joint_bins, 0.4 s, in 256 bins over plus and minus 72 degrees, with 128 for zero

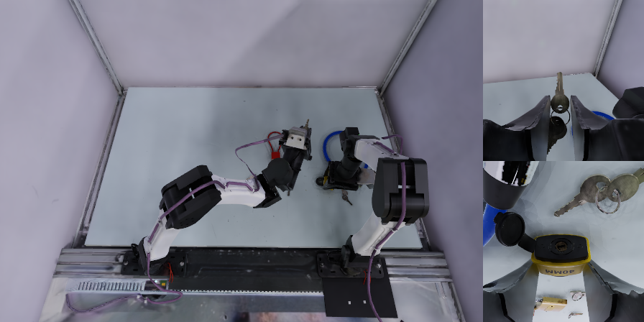R joints 0 99 58 -50 0 100, 287 -274 19, -2 0 -100, -98 19 2, 44. L joints -65 120 74 66 -42 4, 342 -156 256, 90 -34 27, -39 -90 17, 19. Camera -186 26 966, 51 1 -86, 1 -100 0

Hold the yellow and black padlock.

131 120 135 116 130 121 0 132 96 106 83 138 81 0
